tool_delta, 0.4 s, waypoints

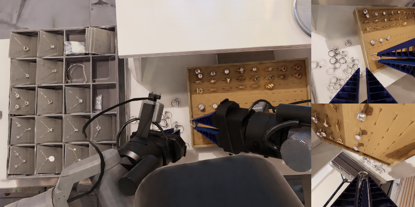R 97 1016 184, -64 71 29, 25 56 -79, 18. L 44 1018 168, 43 74 51, 90 -36 -25, 14. Camera 1113, 0 97 22, 100 0 0

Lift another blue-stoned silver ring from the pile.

R532499472485522480493 L501481512504486514499
